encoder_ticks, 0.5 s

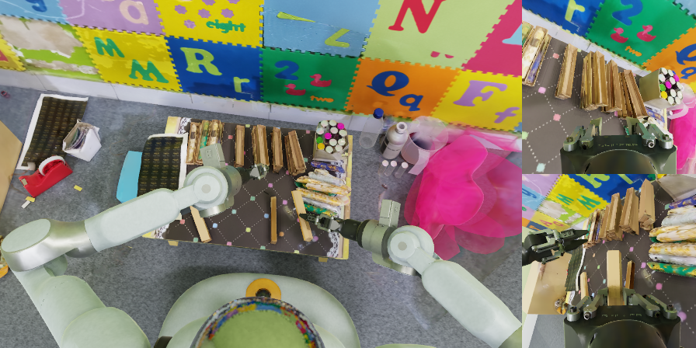R joints -56 23 -14 112 108 -27 1, 390 -98 128, 36 75 -55, 16 -63 -76, 23. L joints 16 -46 41 -110 -125 6 -54, 511 28 137, 51 -37 -77, 12 -86 49, 39. Camera 27 1 1249, 39 2 -92, 7 -100 1
1413,2305,1889,3324,3280,1744,2058,23,2233,1525,2515,793,623,2114,1432,39

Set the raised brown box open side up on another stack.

1489,2533,1837,3037,3351,1652,1770,20,2610,1684,2448,735,651,1886,2066,40
